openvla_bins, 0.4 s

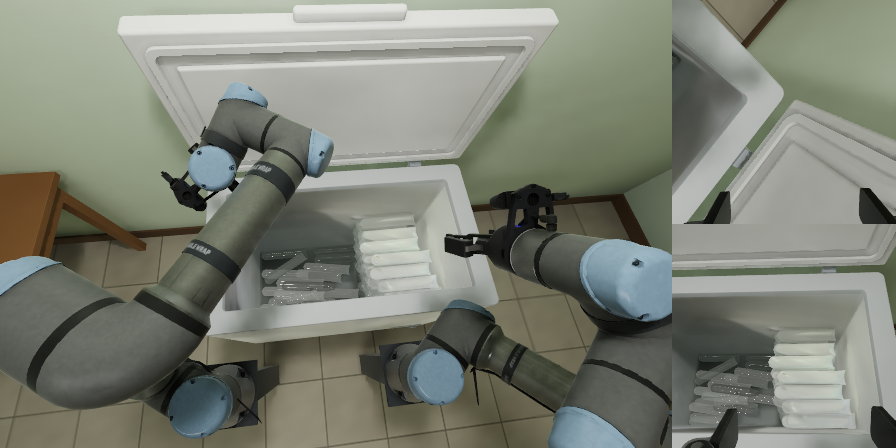R 263 25 613, -13 -11 99, 99 -8 12, 88. L -308 -141 806, -32 -16 93, -64 -69 -34, 88. Camera 1688, 5 -38 -92

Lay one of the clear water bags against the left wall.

128 128 128 128 128 128 255 156 173 204 95 142 158 255
